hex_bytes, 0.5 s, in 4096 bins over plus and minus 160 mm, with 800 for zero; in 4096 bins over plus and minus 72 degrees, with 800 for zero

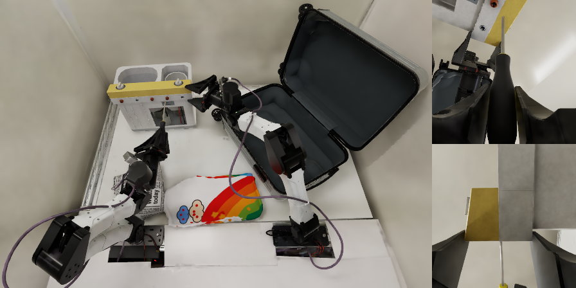R -120 698 678, -80 3 59, 2 100 -2, 70. L -215 704 484, 1 -6 100, -48 -88 -5, 27. Camera 949, -2 85 53, 100 2 0

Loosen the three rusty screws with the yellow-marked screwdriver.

7F18057367FC7EC8180027E980D80C7D27F0D21FFF
